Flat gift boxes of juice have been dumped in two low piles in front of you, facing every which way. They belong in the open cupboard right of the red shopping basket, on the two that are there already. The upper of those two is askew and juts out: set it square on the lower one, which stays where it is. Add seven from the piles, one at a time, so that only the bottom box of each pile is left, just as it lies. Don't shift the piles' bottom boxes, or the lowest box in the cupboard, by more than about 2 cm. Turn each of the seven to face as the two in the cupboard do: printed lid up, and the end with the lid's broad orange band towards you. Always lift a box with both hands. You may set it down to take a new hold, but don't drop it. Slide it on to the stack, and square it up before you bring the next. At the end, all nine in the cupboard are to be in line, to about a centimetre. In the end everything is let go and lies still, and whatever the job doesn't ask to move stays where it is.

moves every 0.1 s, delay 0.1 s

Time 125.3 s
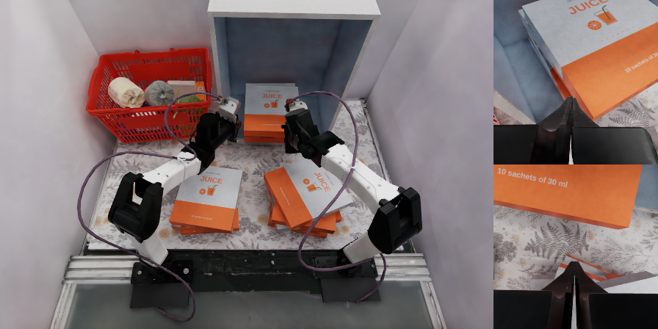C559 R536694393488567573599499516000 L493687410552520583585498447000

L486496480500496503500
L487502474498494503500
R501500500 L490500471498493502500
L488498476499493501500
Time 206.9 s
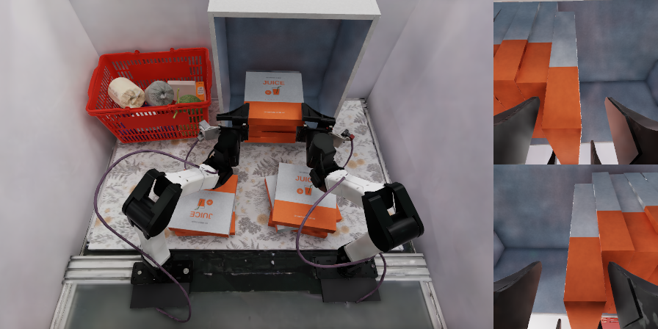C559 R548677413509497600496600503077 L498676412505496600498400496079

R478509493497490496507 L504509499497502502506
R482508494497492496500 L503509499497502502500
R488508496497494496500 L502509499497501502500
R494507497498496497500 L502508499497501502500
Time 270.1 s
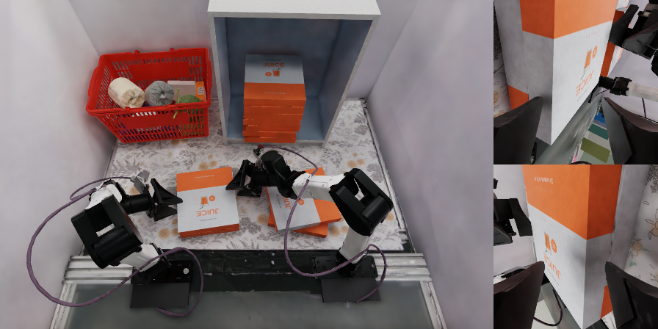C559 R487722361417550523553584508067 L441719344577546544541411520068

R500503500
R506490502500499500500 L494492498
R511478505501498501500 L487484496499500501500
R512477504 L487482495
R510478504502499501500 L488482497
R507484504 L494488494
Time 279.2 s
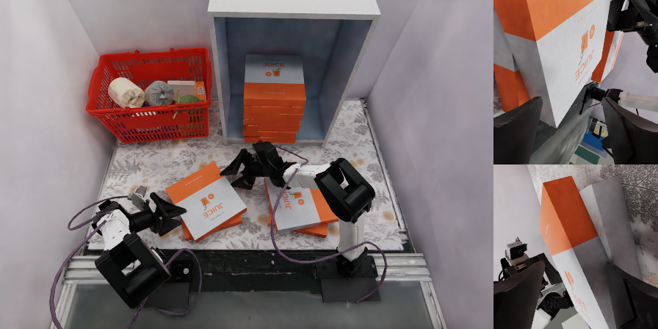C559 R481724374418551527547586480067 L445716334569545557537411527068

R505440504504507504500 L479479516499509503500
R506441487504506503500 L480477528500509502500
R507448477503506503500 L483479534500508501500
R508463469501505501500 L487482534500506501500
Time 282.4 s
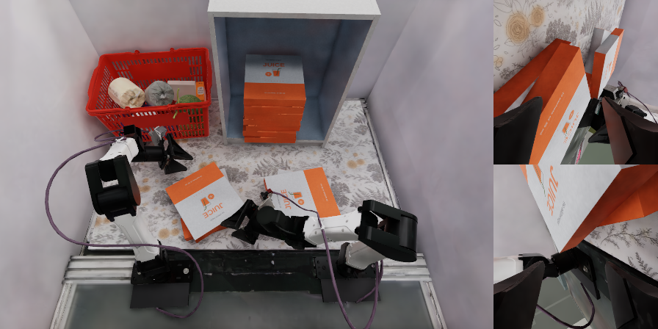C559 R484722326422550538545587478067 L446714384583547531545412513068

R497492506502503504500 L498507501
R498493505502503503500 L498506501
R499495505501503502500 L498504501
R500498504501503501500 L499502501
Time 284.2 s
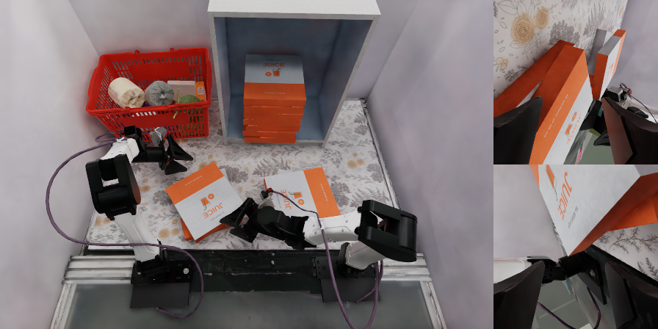C559 R483720328421546541541589479067 L446716385582548531546412513068

R492496504505505490500 L502498494503514514500
R490492507506506490500 L503499493504517516500
R492495509506507489500 L506503489504519517500
R496500511505508487500 L506506485503520517500
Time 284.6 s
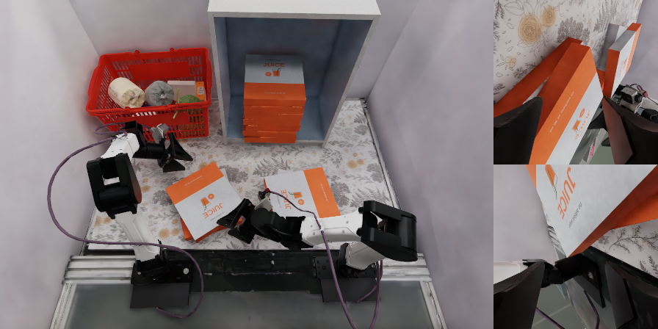C559 R481719327426550544546586480067 L445716384579556526556418507068

R497501511504508486500 L504506486503520517500
R497500510503509487500 L502505488504520516500
R498499509502507491500 L501503491503516512500
R501502508502506492500 L501503492503513509500
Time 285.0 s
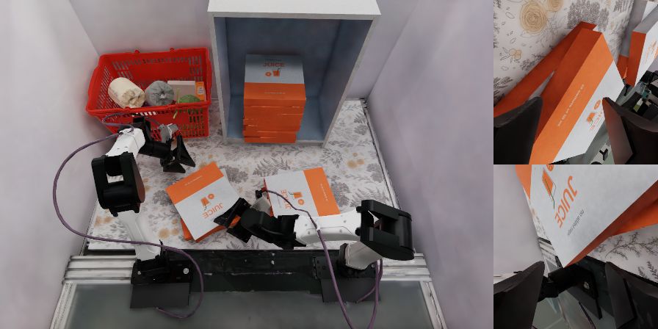C559 R479719329435557550555581479067 L447719381572568514569428493068

R503504507501505493500 L501504493502511508500
R501503507502504493500 L502505494503511507500
R498500506502503494500 L503506494503511507500
R497497506502503496500 L503504496503509505500
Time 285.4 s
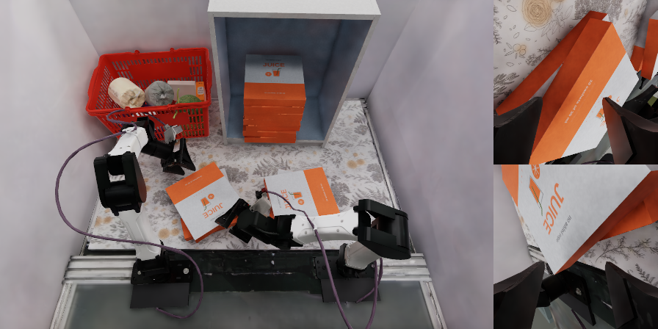C559 R481723329441562552560577478067 L446721379569572509573433487068

R497495506502502498500 L502502497502507503500
R498493505 L502500497501505502500
R497493505 L503499498500504501500
R497492505 L503499498500504501500
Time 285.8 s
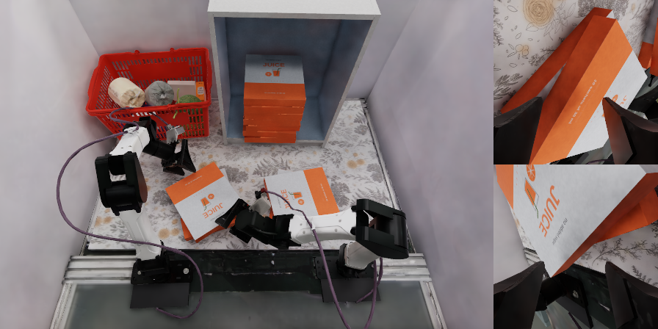C559 R481723330442563552562576478067 L446721379567574509574435484068

R497492505 L503499498500504501500
R497493504 L503498498500504501500
R497495503 L502497500
R499498502 L501497502
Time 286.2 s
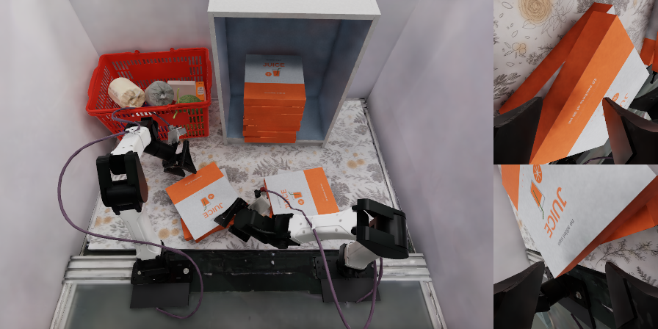C559 R480721330442562554561576478067 L447722378567574506574435482068

L500498502
hold
hold
hold
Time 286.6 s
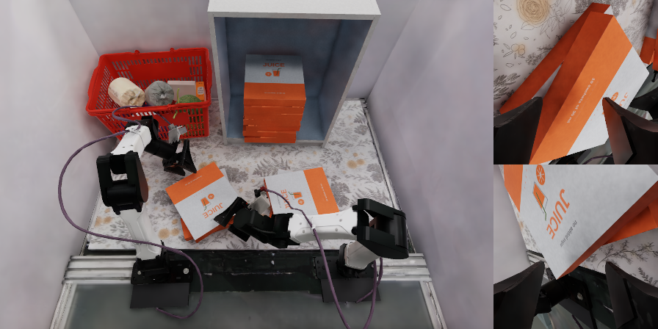C559 R480721331443562554561576478067 L447721378567574506574435482068

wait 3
R492497509500499502500 L506500493501498499500
R484494519501498503500 L513501485502497499500
R489491523502496504500 L511500479501495495500
R497488521502495505500 L507492479501493491500
R506489515502489504500 L497488479503491488500
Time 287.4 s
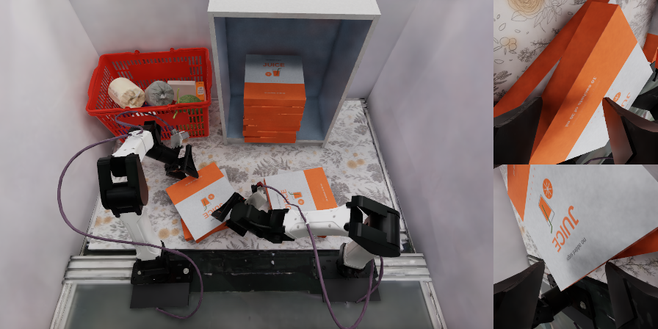C559 R478722335442562553562575480067 L449724374566574507574436480068

R512488520504487504500 L494488470500491484500
R514487524504484505500 L491488463500490484500
R514486524505482505500 L492488458499490484500
R507486522505480505500 L496488457499491485500
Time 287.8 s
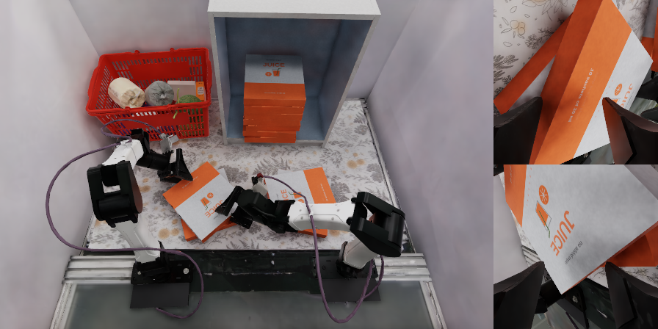C559 R482722341437564544565574486067 L442723369571568518570430485068

R500485519505478505500 L499487455498491485500
R498486517504477505500 L503487453496491485500
R495487515503475505500 L506486450495491485500
R493488516503476506500 L509487449494490486500
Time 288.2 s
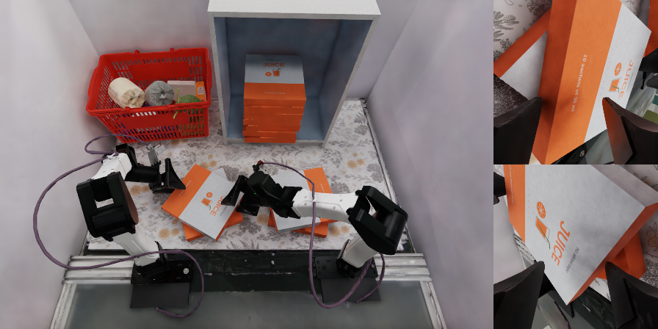C559 R485722348431564533567574497067 L438722359573563526567427490068

R492488516503476507500 L512488450494491486500
R489488515503476509500 L515489452493490488500
R487487515503477510500 L517490453492490489500
R483487515503478511500 L521492452489489490500
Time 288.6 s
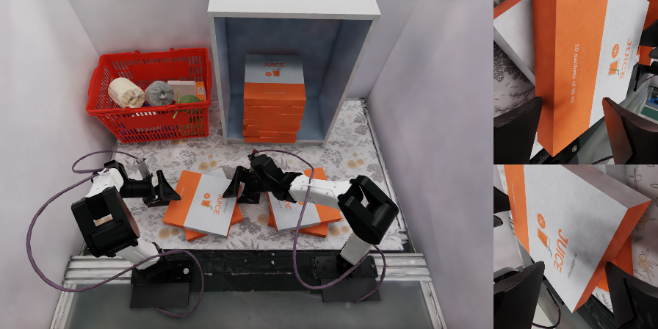C559 R485722355425563521566575507067 L437721348572561533566425497069

R481486515503478511500 L524494451486489490500
R477486514502479512500 L527495454484489491500
R474486512502479513500 L531496454482489491500
R470486509502480515500 L536497457481489492500
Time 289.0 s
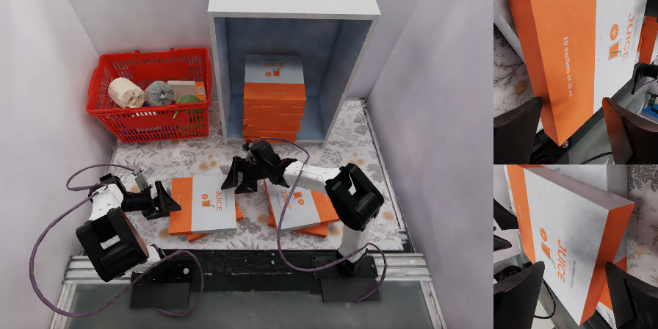C559 R483722363421561512562577514067 L439721339568564536567426504069

R468485505502480516500 L538498460481488493500
R464483503502481518500 L538499468482488495500
R462480501502482520500 L536500474483487496500
R477482504502487515500 L521495476485488496500
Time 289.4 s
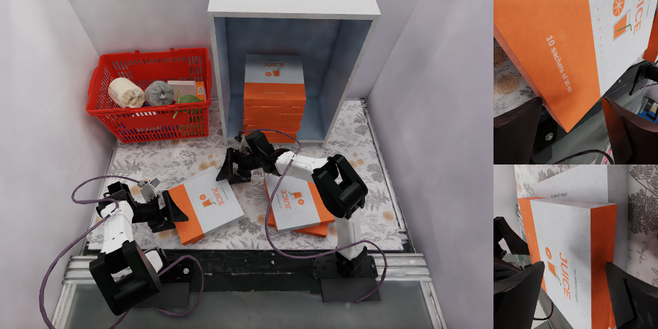C559 R476722372417555507555581522067 L446721330562571533571431516069

R495483507501492509500 L504489477489490497500
R509480500498497505500 L493491482490491497500
R517478499496501504500 L488495485491494498500
R518470486496504505500 L484501493494497500500
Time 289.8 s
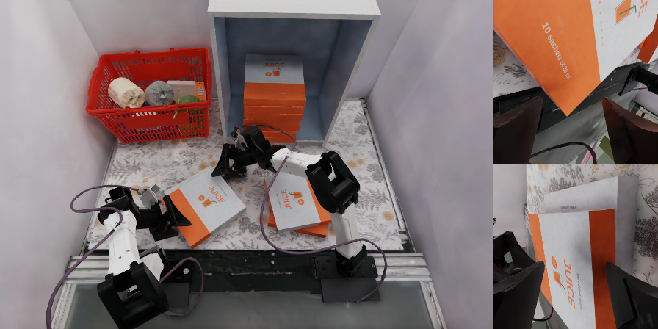C559 R474721375414550505550583525067 L447718324559574532568433530069

R517458473497506508500 L479505499496497502500
R513451467499506509500 L477506504499497504500
R507451463500509511500 L475507509502497504500
R504459459500510511500 L473508512504496504500
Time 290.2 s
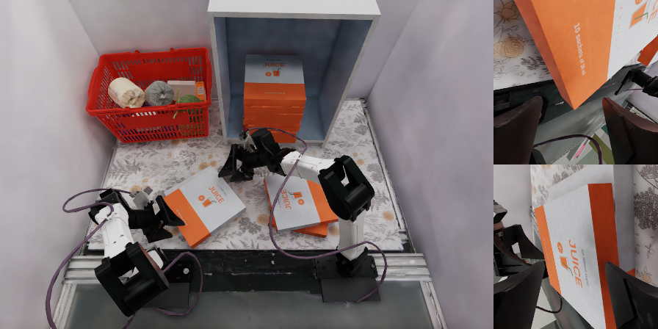C559 R479712370413548511549585519067 L441720324558576530566435537069

R507472454497512510500 L471509515504495504500
R506479454495513509500 L472508519506495502500
R504481456496515510500 L474506523508495501500
R502482456496515511500 L475505525508495499500
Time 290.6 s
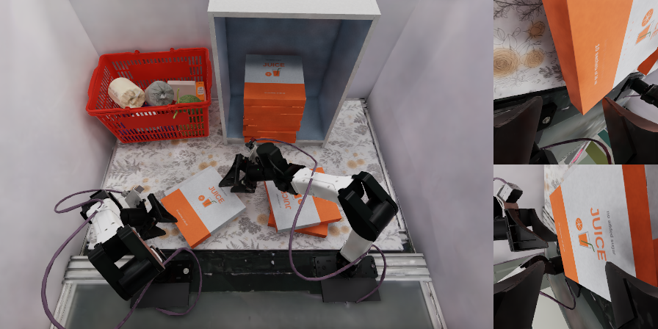C559 R481709356413546517548587512067 L435722328557575533564434540069

R501484470497512510500 L483503520508496499500
R500487473497512510500 L484502522509495497500
R499490472497514511500 L485502524510494496500
R500497461496515510500 L482503528510493494500
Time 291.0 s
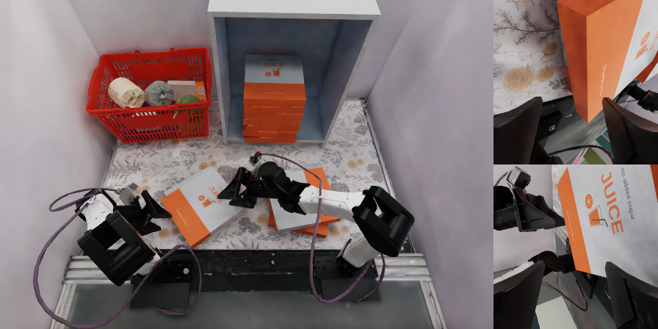C559 R481709344414543527545589504067 L429724333557573537560432541069

R498498455496515511500 L482503531510492493500
R497496461496518513500 L484502532511491491500
R498496471497518513500 L486501531511491491500
R498503475496519511500 L489499531512491490500
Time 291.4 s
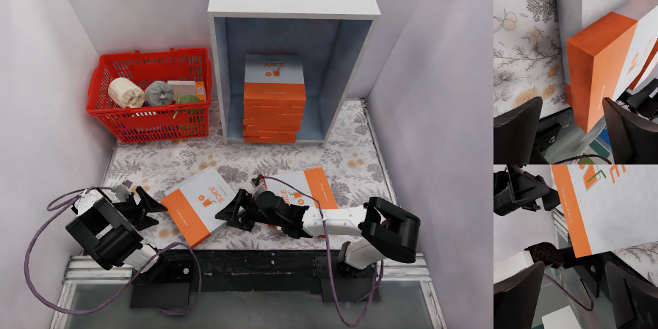C559 R480712329415541533543590498067 L425726339560567543554426541069

R497507479496519511500 L491498532513491489500
R496515478495519510500 L492498533514491488500
R499518485495516507500 L493497527512492490500
R493515486495517509500 L498497527513492488500
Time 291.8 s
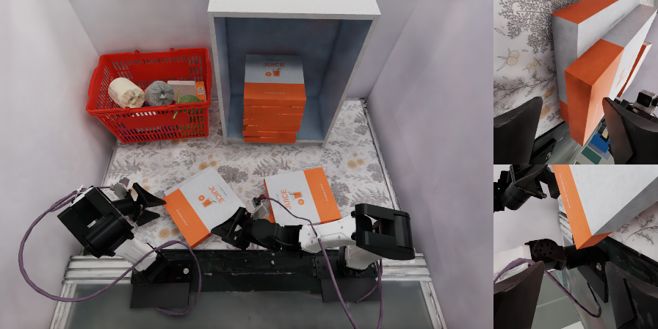C559 R477717318418538543538592492067 L423728346564558551544419538069

R488505487496517513500 L503497526513493486500
R484502485496515514500 L505498524513494485500
R485502490496513512500 L506498521511495487500
R488496499497513512500 L506496517510495489500
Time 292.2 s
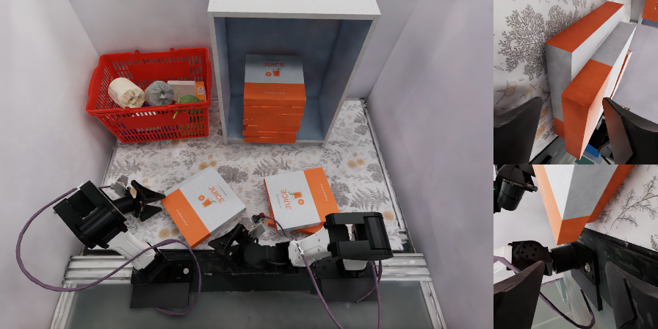C559 R474725311423537551535593487067 L423729352566547558534412533069

R492498502497511510500 L505495514509496491500
R495502500497509508500 L505496510508496491500
R496502499497506507500 L505497508506497492500
R496500499498505506500 L505496506505497492500
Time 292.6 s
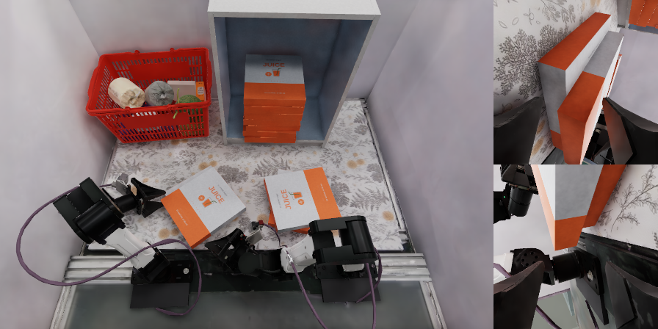C559 R471728311426534559530594483067 L423729356567540563529408527069

R496499498498504506500 L506496505505498493500
R496500498498504505500 L506496504505498493500
R496502497497503505500 L506497504505498493500
R497501497497503504500 L506497503504498493500
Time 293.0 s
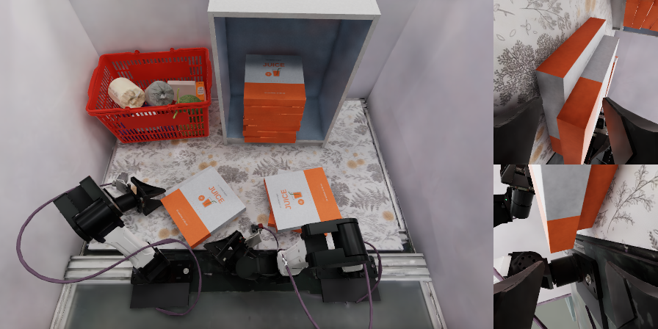C559 R470730311428533561528594482067 L423729358567536564527407524069

R498499498498502504500 L506497501503498493500
R499496498498502504500 L506496500502498494500
R500497499498501504500 L506496499502499494500
R500497499498501503500 L506496498502499494500
